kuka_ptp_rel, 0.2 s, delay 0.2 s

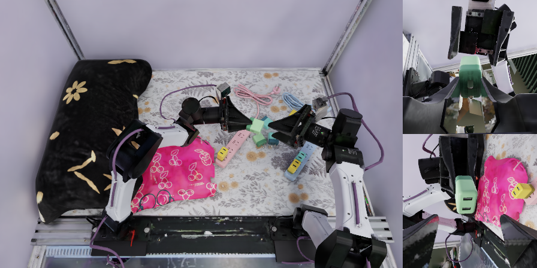R joints -15 54 43 -18 -63 45, 251 -204 269, 62 76 -22, 11 -36 -93, 77. L joints -39 119 68 66 52 -99, 287 -125 253, -3 -99 15, -8 15 98, 26. Camera -178 19 964, 51 1 -86, 0 -100 -1

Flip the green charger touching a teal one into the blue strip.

R: PTP_REL {A1 4.63, A2 1.84, A3 -0.54, A4 7.02, A5 5.76, A6 4.38}
R: GRIP(77.9)
L: PTP_REL {A1 0.04, A2 -0.12, A3 -0.07, A4 -0.17, A5 -0.09, A6 0.21}
L: GRIP(11.9)
